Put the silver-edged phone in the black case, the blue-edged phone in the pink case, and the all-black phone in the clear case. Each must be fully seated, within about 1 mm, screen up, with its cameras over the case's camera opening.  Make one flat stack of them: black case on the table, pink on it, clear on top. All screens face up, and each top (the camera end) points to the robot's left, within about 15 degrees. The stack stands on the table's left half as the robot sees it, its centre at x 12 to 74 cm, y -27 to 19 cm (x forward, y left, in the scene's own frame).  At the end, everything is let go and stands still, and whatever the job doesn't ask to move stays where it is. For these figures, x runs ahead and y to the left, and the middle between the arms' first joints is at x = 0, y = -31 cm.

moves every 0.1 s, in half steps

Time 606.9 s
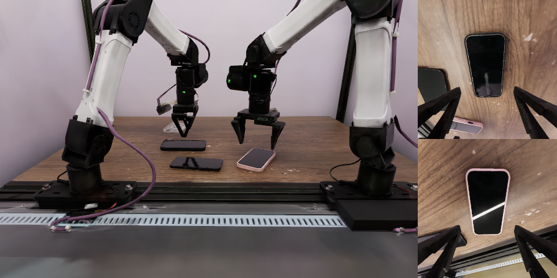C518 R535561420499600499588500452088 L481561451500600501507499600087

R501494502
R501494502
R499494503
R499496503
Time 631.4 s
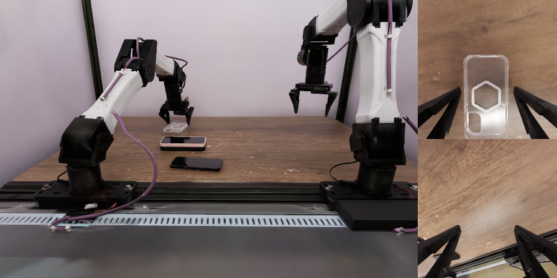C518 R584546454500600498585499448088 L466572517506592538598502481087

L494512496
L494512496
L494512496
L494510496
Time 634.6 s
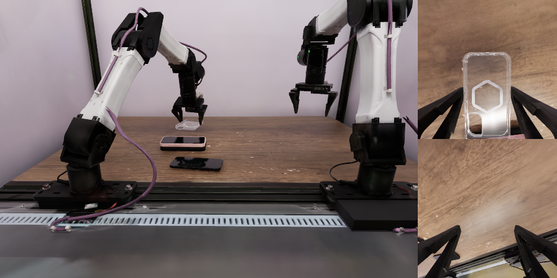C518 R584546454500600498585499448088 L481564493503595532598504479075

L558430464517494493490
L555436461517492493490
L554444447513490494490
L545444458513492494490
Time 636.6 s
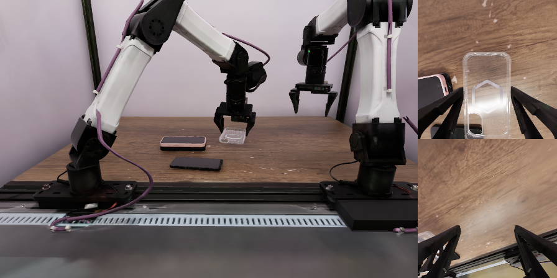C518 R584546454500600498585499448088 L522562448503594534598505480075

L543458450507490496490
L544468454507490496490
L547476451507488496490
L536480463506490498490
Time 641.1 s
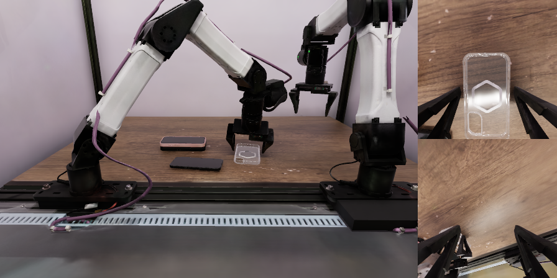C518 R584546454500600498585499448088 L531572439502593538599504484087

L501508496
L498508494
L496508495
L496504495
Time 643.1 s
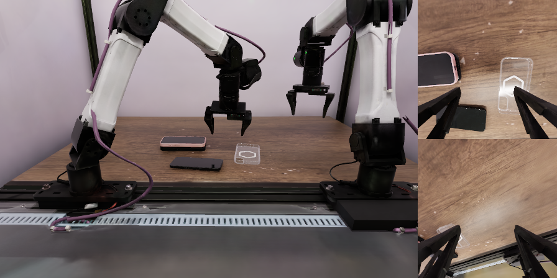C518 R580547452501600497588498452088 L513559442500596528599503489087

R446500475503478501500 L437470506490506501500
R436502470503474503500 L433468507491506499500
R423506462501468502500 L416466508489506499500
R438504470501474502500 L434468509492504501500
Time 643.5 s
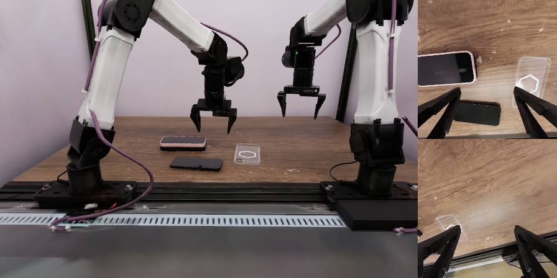C518 R571547447501600498593498464088 L502557444500597523600503491087

R438504472503476503500 L434466509492506501500
R435506468503474503500 L435470506492508501500
R421508458501468504500 L420472505487508500500
R435504468501474504500 L432472505492504501500
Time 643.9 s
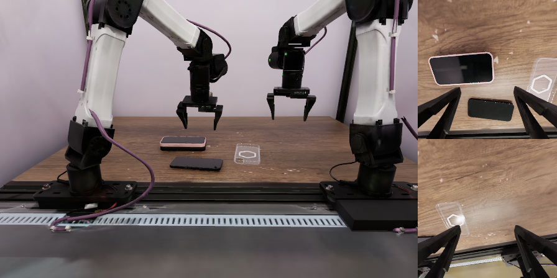C518 R561548442501600498597499477088 L491555446499598518600502492087

R438504470501474504500 L431470508492504501500
R437506468501474504500 L432472503489508499500
R423508458499468504500 L419472503487508500500
R436506464499474504500 L432474503489506499500
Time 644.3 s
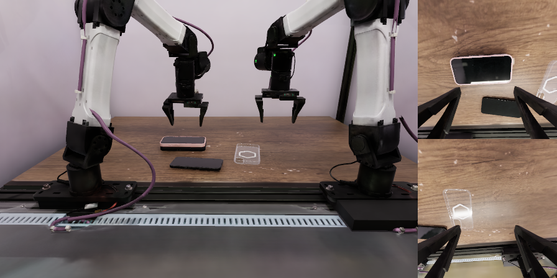C518 R552549438501600498600499491088 L479554449499599513600502494087

R436506466499476504500 L431472501490506501500
R436508466499476503500 L432474499489508499500
R421510458499468503500 L420472501487508500500
R436508466499474503500 L436470504491506499500
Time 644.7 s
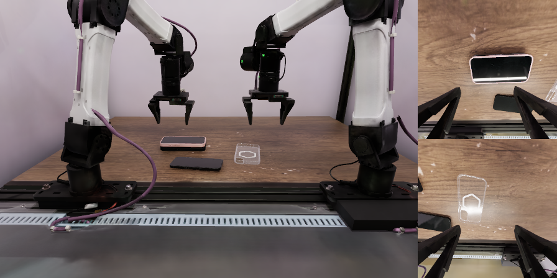C518 R542549432500600499600500505088 L468553450498600507600502495087

R438512470499476503500 L434468504491508499500
R434514473499474503500 L437464508491508499500
R420514467499468503500 L428460513491508497500
R405516461496460501500 L424460518492506496500
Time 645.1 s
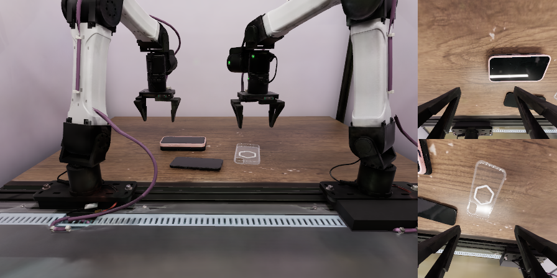C518 R533550426500600498598500518088 L457550452499600503600502496087

R403516466497458503500 L430468512491508499500
R421512477499466503500 L457478503489510499500
R424514474497462503500 L481486500491510499500
R422514475497456503500 L497492499493510498500
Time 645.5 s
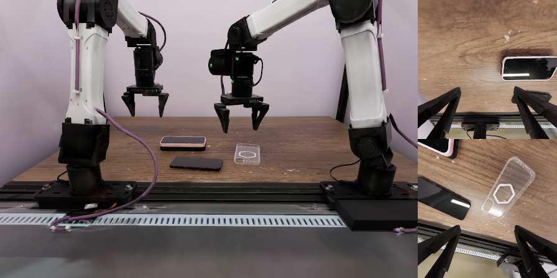C518 R522551422500600498593501536088 L448548453499600500600501496087

R416514475497450503500 L504494499495508497500
R416518473496444501500 L504492501497506497500
R425518476496444499500 L505492503497506499500
R434516479496442499500 L505492503497506499500
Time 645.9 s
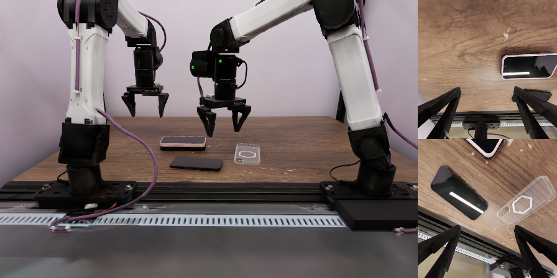C518 R510552419499600499581502558088 L449548453499600499600501494087

R443516480495442497500 L503494503
R450516481495440497500 L503496501
R452516482494440496500
R455518483494438496500
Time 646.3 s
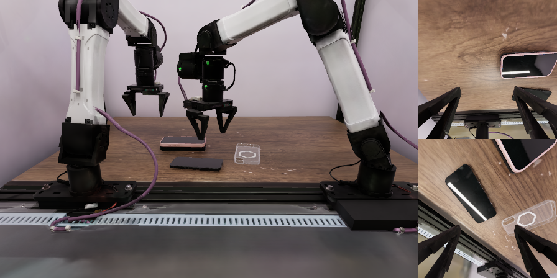C518 R502553418499600498563502578088 L449547453499600498600500492087

R455518485494440496500
R462518485494442496500
R470516485494454496500
R476516485494460496500
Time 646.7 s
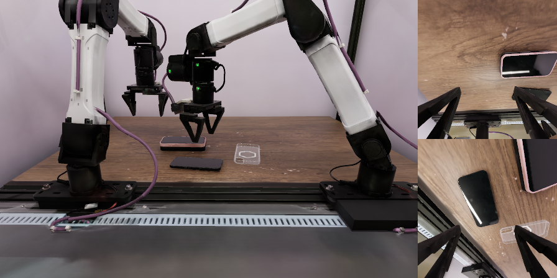C518 R497554417500600498543502590088 L449547453500600498600500492087

R479516486494466496500
R477516486495466497500
R477516486495468497500
R477516486497468497500
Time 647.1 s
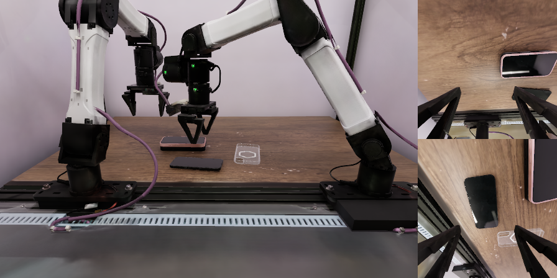C518 R494555417500600498530502595088 L449547453500600498600500492087

R477516486496470495500
R481516487496476495500
R487516487496484495500
R496514489496490495500
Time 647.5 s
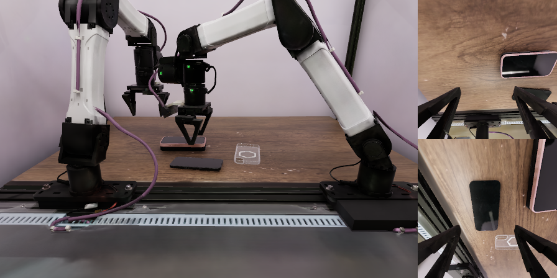C518 R492555417501600498521502598088 L449547453500600498600500492087

R497512490496494495500
R495512491497494497500
R495512491497496497500
R495512491
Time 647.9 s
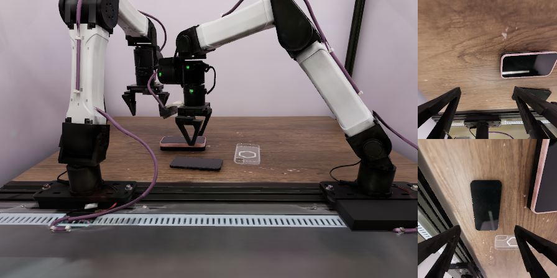C518 R492555416501600497519502598088 L449547453500600498600500492087

R498508492
R499504496
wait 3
R494518502
R488536502
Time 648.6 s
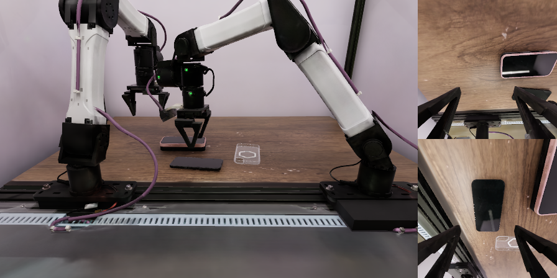C518 R492557416503600497518503598088 L449547453500600498600500492087

R485556500
R485566500
R491566497
R497550497
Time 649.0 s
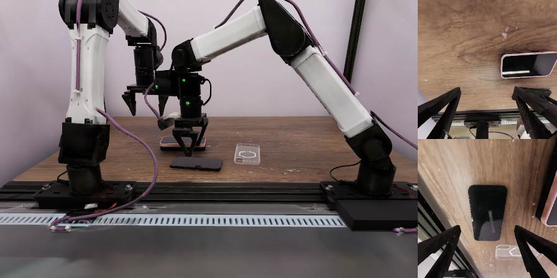C518 R490564416503600497518503598088 L449547453500600498600500492087

R497544497
R499538498
R503540497
R505538496
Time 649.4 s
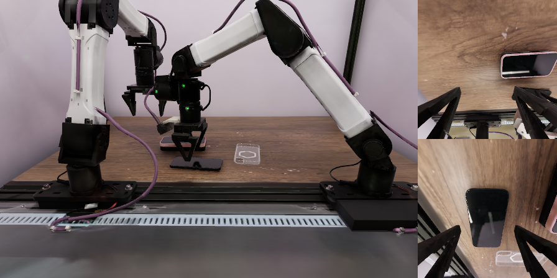C518 R489567416502600497517503598088 L449547453500600498600500492087

R504538494
R504536494
R506538494
R507536496
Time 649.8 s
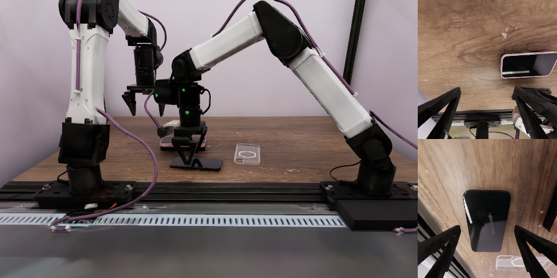C518 R489570416502600497517502598088 L449547453500600498600500492087

R507532496
R507526496
R509522495
R508520493
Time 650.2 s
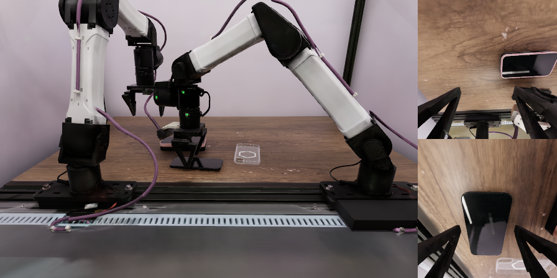C518 R489571416501600497517502598088 L449547453500600498600500492087

R510520493
R509516495
R503508497
hold
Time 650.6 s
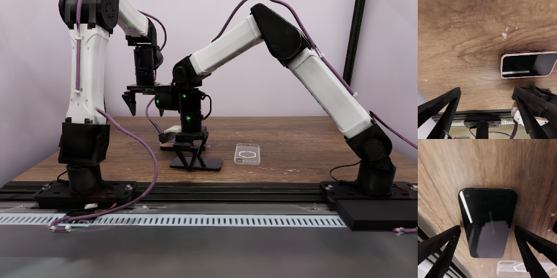C518 R490573416503600497517503598088 L449547453500600498600500492087

hold
hold
hold
hold
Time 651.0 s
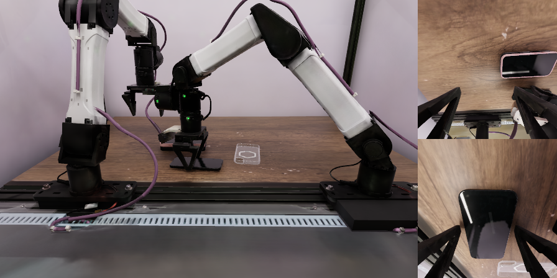C518 R490573416502600497518503598088 L449547453500600498600500492087

R502500499497500499472
R502500499497500499472
R502500499498500501481
R502500499500500500490
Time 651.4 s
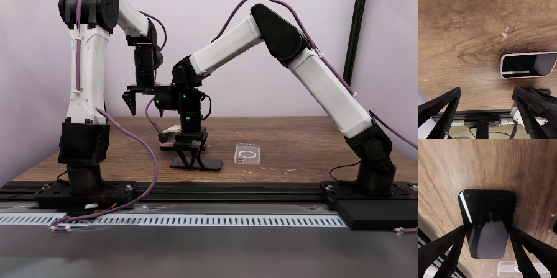C518 R490573415502600497518503598071 L449547453500600498600500492087

R502500499500500500490
R502500499500500500490
R502484499
R502468499
R502432499
R502398499
R511382509501516502490
R521382519504530505490
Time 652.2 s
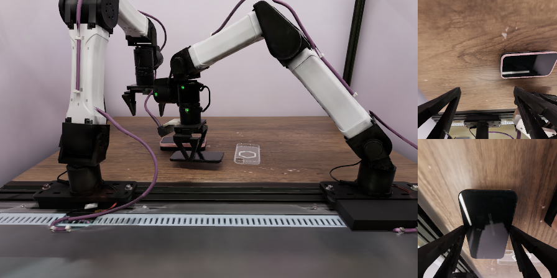C518 R490567415505600495520504598071 L449547453500600498600500492087

R541408523504544505490
R549422528504554507490
R554434537507560508490
R554446537507562508490
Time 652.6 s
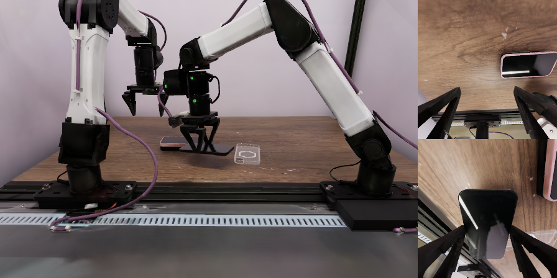C518 R498562417507600493542504591071 L449547453500600498600500492087

R546456538509562510490
R539458538510562511490
R538458540513562513490
R537456543513562513490
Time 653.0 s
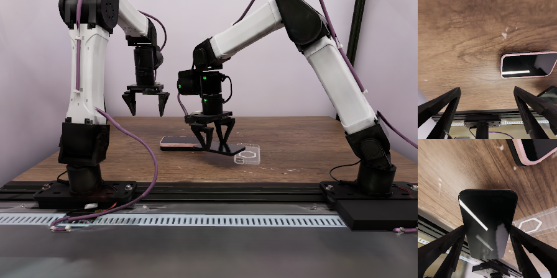C518 R507562420507599492565502576071 L449547453500600498600500492087

R537456543514562512490
R537456543514562512490
R539460542514562510490
R541460541514562510490
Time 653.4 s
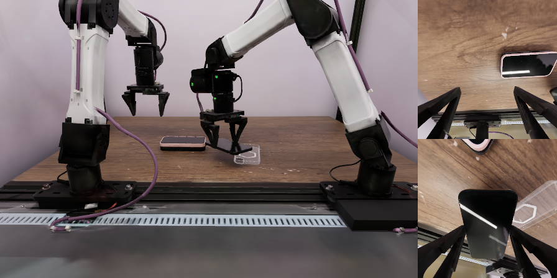C518 R514562424505600492584500554071 L449547453500600498600500492087

R541462543514564510490
R543462543514564510490
R543462543514562510490
R543462543513562508490
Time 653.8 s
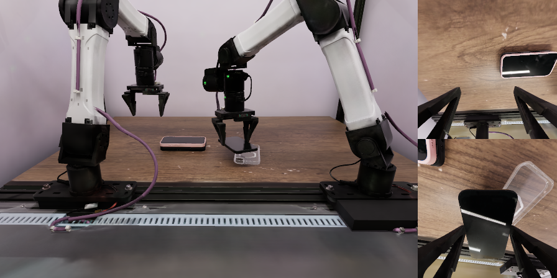C518 R521562428503600493596499528071 L449547453500600498600500492087

R543464541515562508490
R543464541514562506490
R542476539514558506490
R538482538514554506490
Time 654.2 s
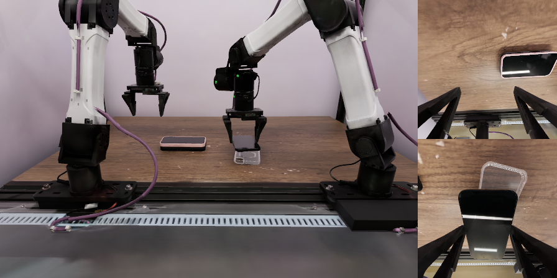C518 R527562431503600493600498504071 L449547453500600498600500492087

R531486536514544506490
R518490530514530506490
R505488528515518508490
R499488523515510508490
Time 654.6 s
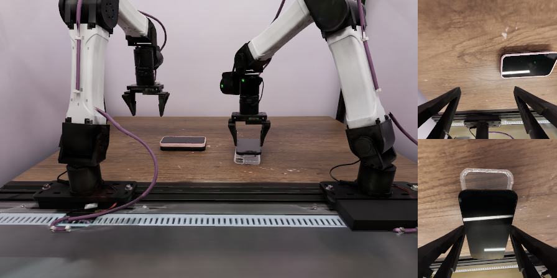C518 R531566432502600493599497487071 L449547453500600498600500492087

R499488523514506506490
R499490523514506506490
R501492523512504505490
R502494520512504505490
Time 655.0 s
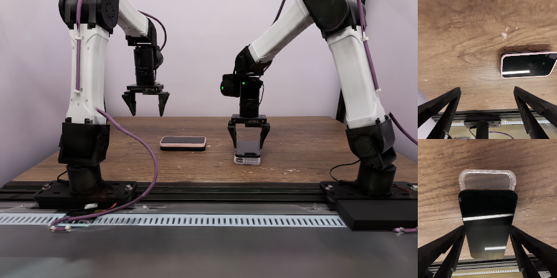C518 R531568433501600494599499486071 L449547453500600498600500492087

R502490520511504503490
R502488520509504503490
R502484520509504503490
R504482520509504503490
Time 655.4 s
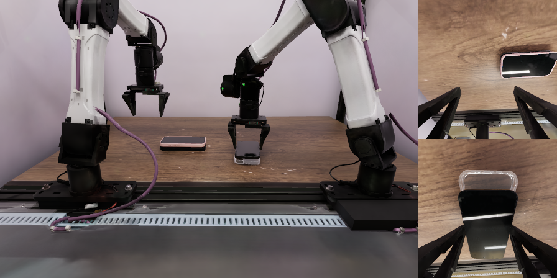C518 R531568433500600495599499486071 L449547453500600498600500492087

R504482518509504503490
R504484518509504501490
R503484516509502501490
R502482514509502501490
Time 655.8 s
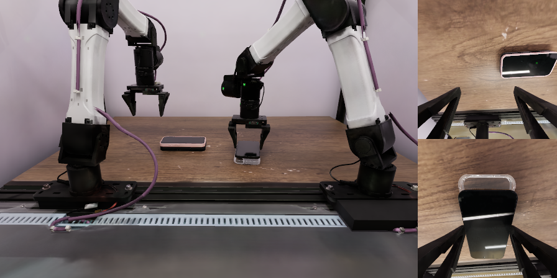C518 R531568434500600496599499484071 L449547453500600498600500492087

R501484510507500502490
R501484508505500503490
R499490504
hold
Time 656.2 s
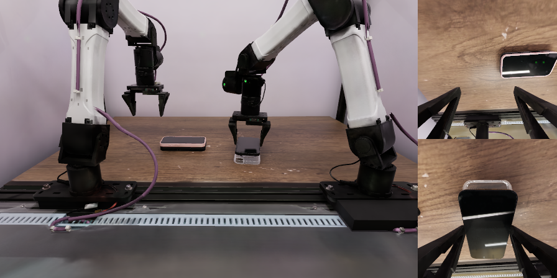C518 R531566435499600499599501484071 L449547453500600498600500492087

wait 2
R499506504
R501510510
R500514515
R501514516497498499490
R498520513
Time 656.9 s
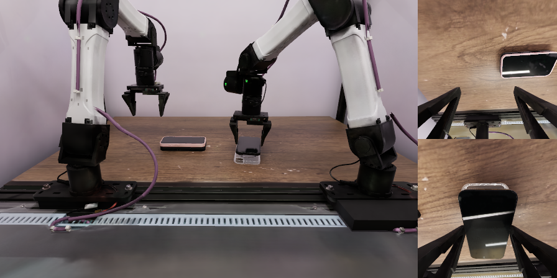C518 R532566436499600499598501483071 L449547453500600498600500492087

R495526510
R492528509
R492524509
R494522506
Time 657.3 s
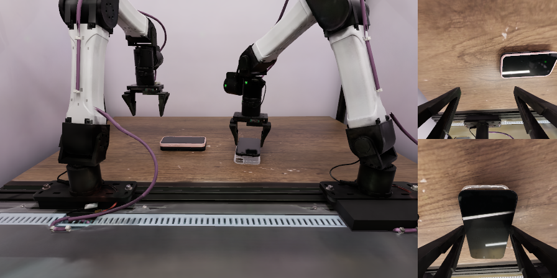C518 R532567437498600499599501483071 L449547453500600498600500492087

R496518506
R495518504
R497518503
R497516503
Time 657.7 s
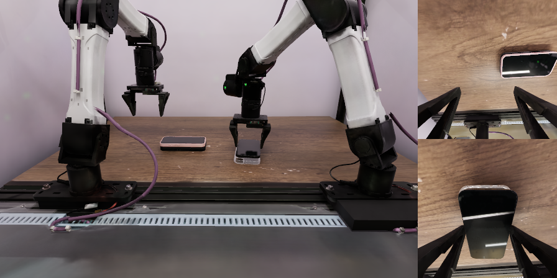C518 R532569437500600498599500484071 L449547453500600498600500492087

R496508506
R494498506
R494494506
R497496503
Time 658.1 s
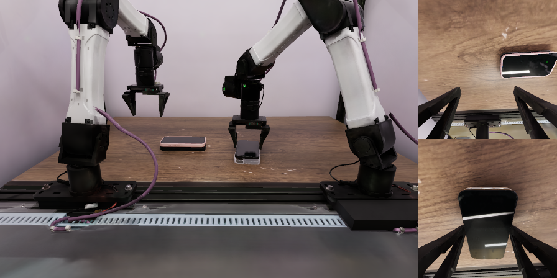C518 R531570437499600498599500485071 L449547453500600498600500492087

hold
hold
hold
R501500497498500501514
R501500497498500501514
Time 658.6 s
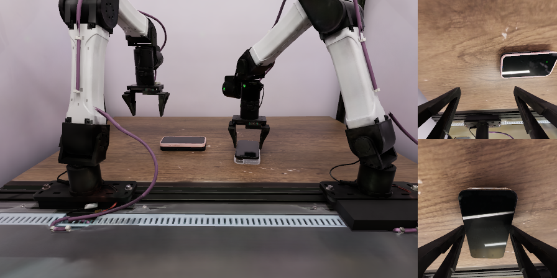C518 R531570438499600498599500485078 L449547453500600498600500492087

R501500497498500501512
hold
R501500496
hold
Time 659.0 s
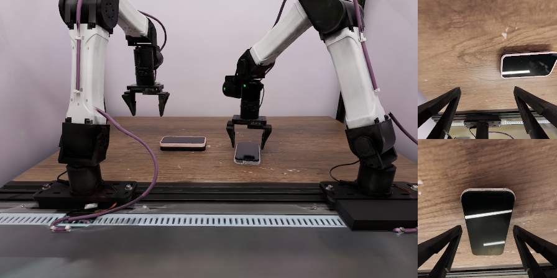C518 R531570438499600498599501484084 L449547453500600498600500492087

R501486497
R501472497
R501460497
R501450497
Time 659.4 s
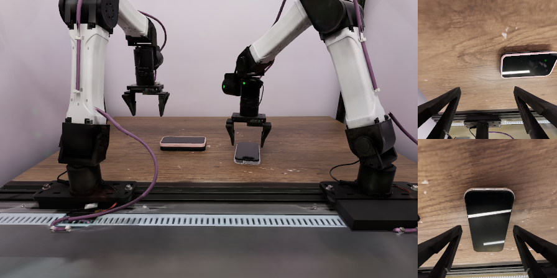C518 R531567438499600497599501485084 L449547453500600498600500492087

R503460489502500499460
R503470482503500501460
R501480479503500501461
R503488476503500501487
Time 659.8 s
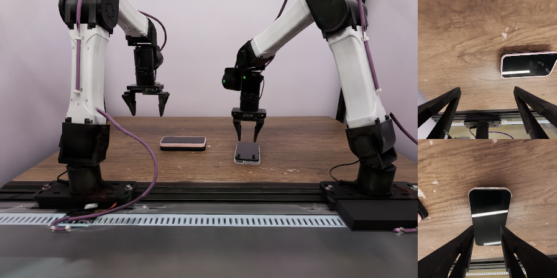C518 R531564438498600499599502485037 L449547453500600498600500492087

R505498469500500500492
R505500469
R499498477
R497496484
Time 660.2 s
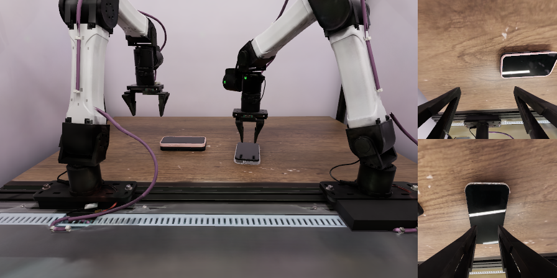C518 R531564436499600497599501485033 L449547453500600498600500492087

R498496486
R498496486
R498496486
R498496488
R498496492
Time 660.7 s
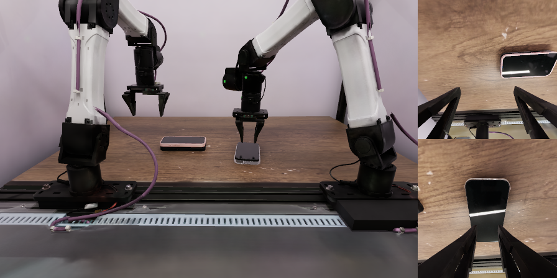C518 R531563434498600498599501485033 L449547453500600498600500492087

hold
hold
hold
hold
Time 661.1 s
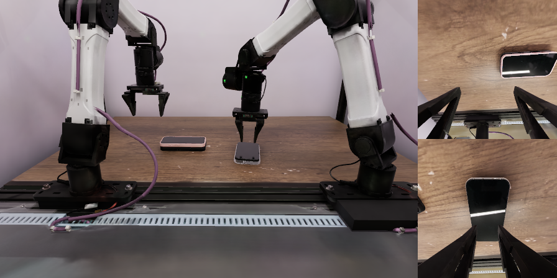C518 R531563434498600499599502484033 L449547453500600498600500492087

R499520498
R499538496
R499544496
R498544501
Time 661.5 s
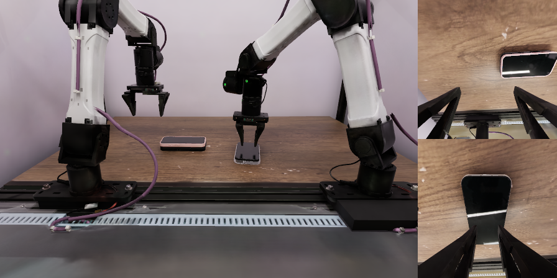C518 R531566433498600499599502485033 L449547453500600498600500492087

R497552503
R501564497
R506578494
R510584491
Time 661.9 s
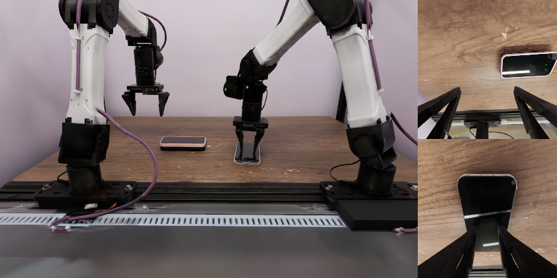C518 R531570434496600501599504485033 L449547453500600498600500492087

R510574491496500495500
R510568491494500494500
R509564489493500492500
R509564489491500492500
